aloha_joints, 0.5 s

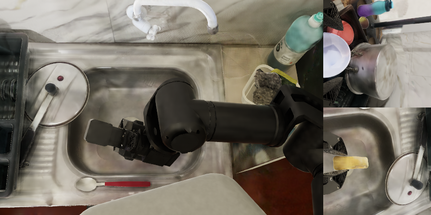R joints -63 -20 79 -115 -91 73 -45, 336 92 194, 32 37 -87, 93 -28 23, 29. L joints 89 36 25 -157 44 -18 66, 218 472 350, 67 67 -32, 70 -71 0, 92. Camera 150 15 992, 31 -5 -95, -2 -100 4
[1.553, 0.633, 0.439, -2.744, 0.766, -0.315, 1.146, 1.00, -1.103, -0.346, 1.374, -2.006, -1.581, 1.273, -0.790, 0.32]

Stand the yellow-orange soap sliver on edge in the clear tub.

[1.553, 0.633, 0.439, -2.744, 0.766, -0.315, 1.146, 1.00, -1.360, -0.436, 1.509, -2.075, -1.535, 1.375, -0.544, 0.24]
